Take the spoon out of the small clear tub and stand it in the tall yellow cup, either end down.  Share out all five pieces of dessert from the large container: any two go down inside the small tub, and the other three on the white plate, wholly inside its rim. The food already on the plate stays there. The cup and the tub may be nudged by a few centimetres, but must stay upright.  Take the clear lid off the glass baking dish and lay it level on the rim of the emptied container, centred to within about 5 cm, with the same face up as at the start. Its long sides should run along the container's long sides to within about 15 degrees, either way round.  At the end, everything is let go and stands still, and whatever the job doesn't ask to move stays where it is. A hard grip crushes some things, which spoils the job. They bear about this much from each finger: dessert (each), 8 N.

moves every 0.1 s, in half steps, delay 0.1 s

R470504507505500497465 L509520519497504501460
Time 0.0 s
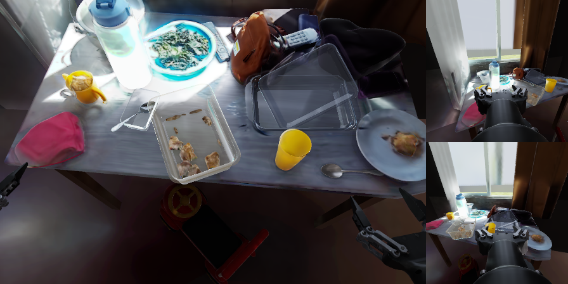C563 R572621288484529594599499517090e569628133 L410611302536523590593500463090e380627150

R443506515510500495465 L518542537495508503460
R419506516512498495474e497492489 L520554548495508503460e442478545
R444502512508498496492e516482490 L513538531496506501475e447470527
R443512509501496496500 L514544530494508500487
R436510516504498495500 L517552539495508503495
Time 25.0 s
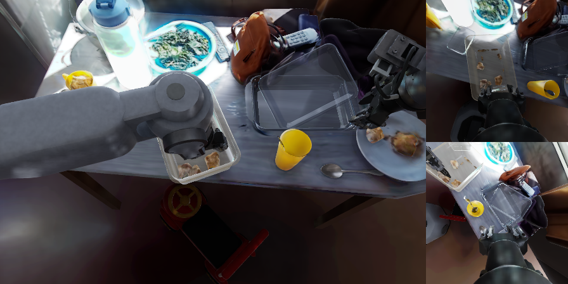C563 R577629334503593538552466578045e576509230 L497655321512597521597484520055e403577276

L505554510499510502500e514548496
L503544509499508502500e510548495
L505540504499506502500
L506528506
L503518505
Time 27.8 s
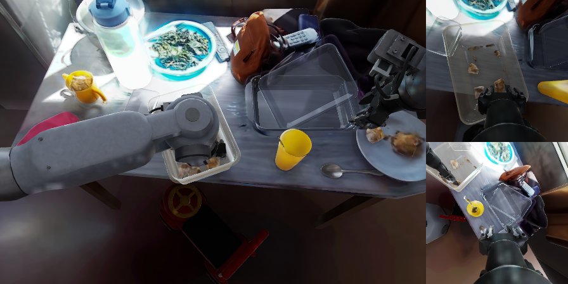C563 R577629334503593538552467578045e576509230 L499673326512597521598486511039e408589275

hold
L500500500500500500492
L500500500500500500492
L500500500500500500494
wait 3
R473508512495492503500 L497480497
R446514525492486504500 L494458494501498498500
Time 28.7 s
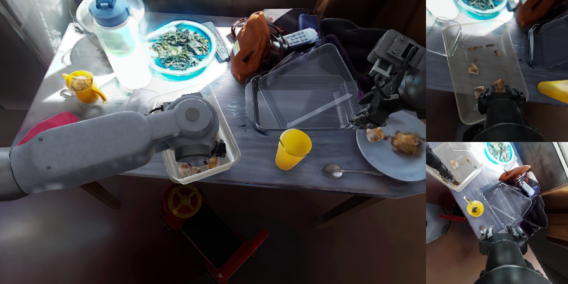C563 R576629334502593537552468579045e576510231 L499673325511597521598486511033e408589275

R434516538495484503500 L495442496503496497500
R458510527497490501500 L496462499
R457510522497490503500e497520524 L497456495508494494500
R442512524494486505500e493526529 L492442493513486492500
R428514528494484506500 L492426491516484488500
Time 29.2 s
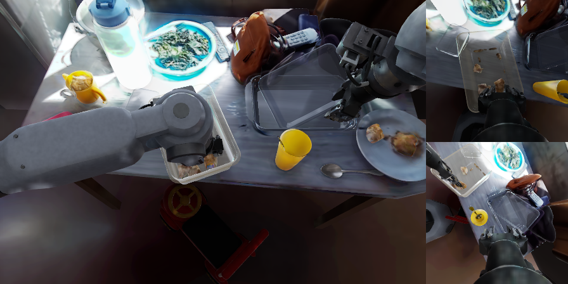C563 R562633340494595531543474587045e571514240 L496660324513595527597482517033e402586275

R454508521497488503500 L499452491509492492500
R455508517497488503500 L492458499509492492500
R440512517496486505500 L483452507511484491500
R424514520494484505500 L478440510514482490500
R454508513497490503500 L489460503511490493500
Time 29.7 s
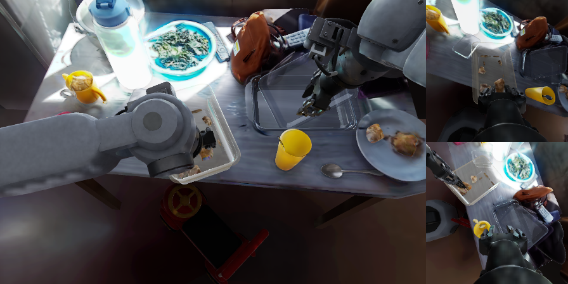C563 R549636343487596526534480592045e567518246 L493649324516592537593473526033e395583273

R452506512499490504500e501522517 L475474519506488494500
R441508509496486505500e500528519 L459480537504482493500
R420512508495482509500 L446478552504476493500
R449508509496488505500 L466486535503486497500
R453508504497490503500 L465488537503486497500
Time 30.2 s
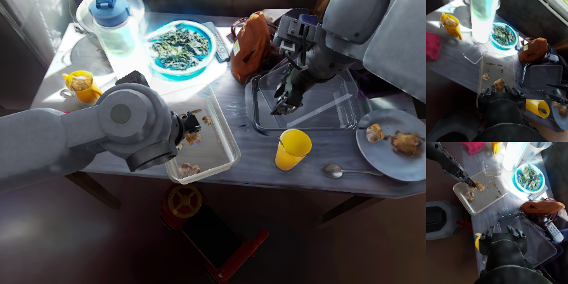C563 R534638345480596520524485596045e564524251 L485643331515589544587467537033e389582270

R442508503498488506500 L458488547502484494500
R425510499496484507500e494528519 L444488558502480494500
R448506500496490505500e503528516 L460492540501484496500
R445504501498490506500 L463496539501484498500
R440506498498488506500 L456496547499482496500
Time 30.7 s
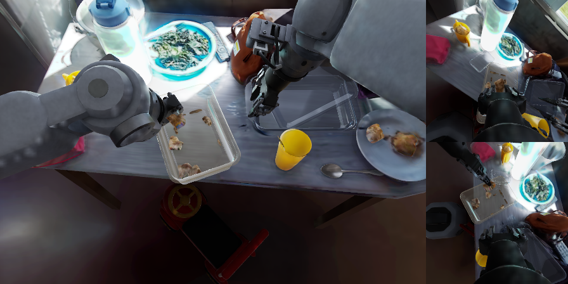C563 R521640344475596515515489598045e562528255 L475641341512588547580464548033e385581268

R427510494496484507500 L444494558499480496500
R447506494498488506500e498526514 L458494541501484496500
R448506498498490506500e502528513 L460498540499484497500
R437506495496488507500 L454502546495482496500
R425510493496484507500 L445504556493478496500
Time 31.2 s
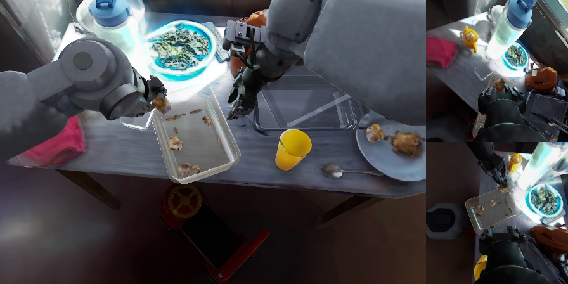C563 R507642342469595509505492600045e560533259 L464641351507588547571462559033e384581268

R447506496498488506500 L461500542497484497500
R451512497498490506500e497536516 L465508539492486498500
R440518496498486508500e494548519 L459516544486484498500e528516511
R429522492496486511500 L448518551486480498500e534518513
R451516497498490506500 L463516537490484497500
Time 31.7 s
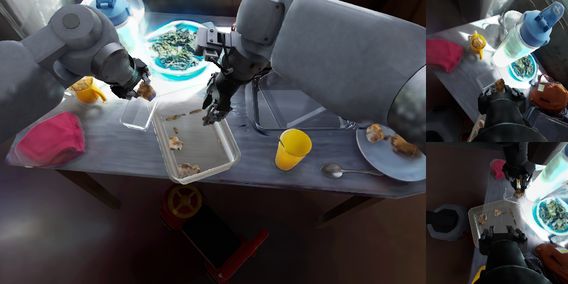C563 R492645340463593502493495600045e556541263 L453644362503591541561466572033e387582269

R466522500499492504500 L479526521494490500500
R472526502498490506500e496544513 L490532512496496499500
R475530498498492506500e502548513 L493536508496498499500
R475520498500496506500 L489532507
R483514501501496504500 L494524505498498499500e513522500
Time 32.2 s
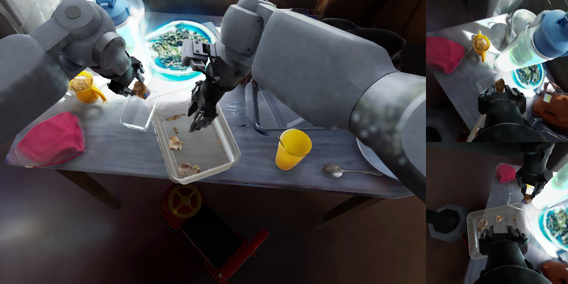C563 R484651339459591498486496599045e553549267 L449650367501593537556469577033e391585270

R487514502499496502500 L495518503498498499500e511522499
R487514500499496502500 L499516502496498499500
R487512500499496502500e503530505 L498512506
R489512501499496502500e505532504 L496514505498498499500
R485510502 L494514505
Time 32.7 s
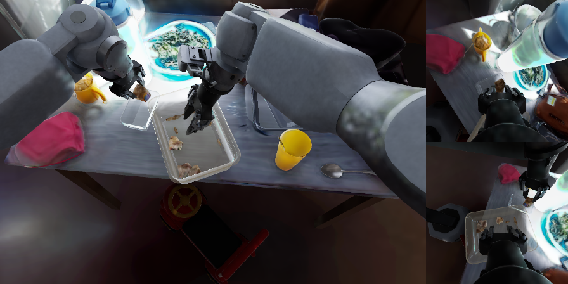C563 R481654339458591496482496598045e552553268 L448655368500594535555470578033e393588270

R491506501 L497510503
R494502500
R496502501
hold
hold
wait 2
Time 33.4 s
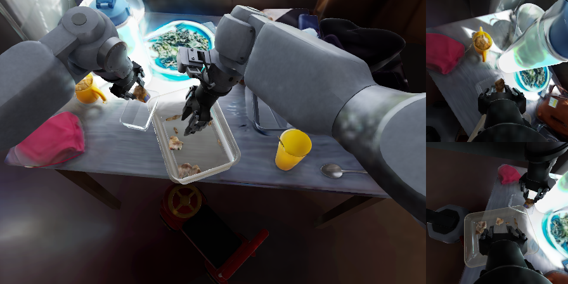C563 R480655339457590495482496598045e552556268 L447656368500594535554471579033e393589270

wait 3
R487524500499500502508 L500530500
R475550498499500502508 L500558500
R473558492497500501505 L498570493
R478548495 L497552495
R485538500e495544503 L499534497e510526495
